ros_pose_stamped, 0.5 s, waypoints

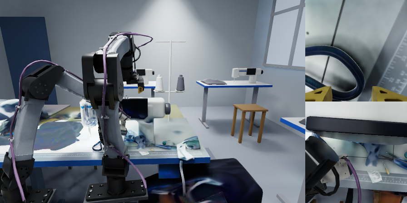R 272 -207 301, 47 -1 -89, -1 -100 1, 93. L 279 -105 36, 16 -7 -98, -96 -22 -14, 28. Camera -526 -216 467, 96 -13 -26, -13 -99 0
right_pose: {position: {x: 0.2717, y: -0.2071, z: 0.3009}, orientation: {x: 0.971, y: -0.001, z: 0.240, w: 0.006}}
right_gripper: {position: 0.0930}
left_pose: {position: {x: 0.2788, y: -0.1046, z: 0.0364}, orientation: {x: -0.777, y: 0.623, z: -0.086, w: 0.023}}
left_gripper: {position: 0.0285}

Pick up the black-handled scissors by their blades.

right_pose: {position: {x: 0.2717, y: -0.2070, z: 0.3010}, orientation: {x: 0.971, y: -0.001, z: 0.240, w: 0.006}}
left_pose: {position: {x: 0.2805, y: -0.1073, z: 0.0149}, orientation: {x: -0.779, y: 0.622, z: -0.081, w: 0.010}}
left_gripper: {position: 0.0296}
